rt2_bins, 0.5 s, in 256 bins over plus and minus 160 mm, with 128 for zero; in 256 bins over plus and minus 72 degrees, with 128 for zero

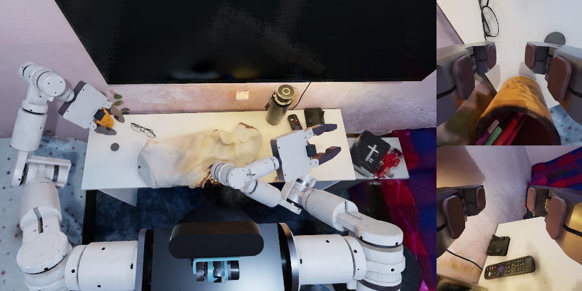R 406 -457 268, 39 -87 -29, -83 -20 -52, 76. L 574 451 76, 5 -24 -97, -81 56 -18, 56. Camera 41 -1 1181, 36 -2 -93, -3 -100 0

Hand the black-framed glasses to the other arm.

0 132 139 133 116 121 136 55 132 103 128 128 127 140 115
